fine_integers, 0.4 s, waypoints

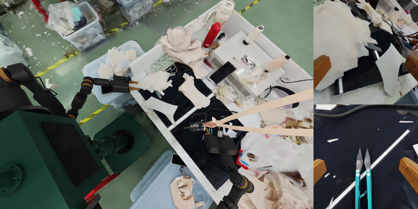R 644 -358 494, 49 51 -71, 72 -69 0, 72. L 444 164 520, 76 -55 -35, -28 -76 59, 72. Camera 368 -141 1228, 14 17 -98, 79 -62 0
64435,-35843,49416,-24429,-10447,-10090,7200,44364,16378,52001,21320,568,11732,7200

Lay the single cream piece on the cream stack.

64433,-35836,49421,-24427,-10445,-10090,7164,48879,3348,51612,21864,-8189,11570,7200
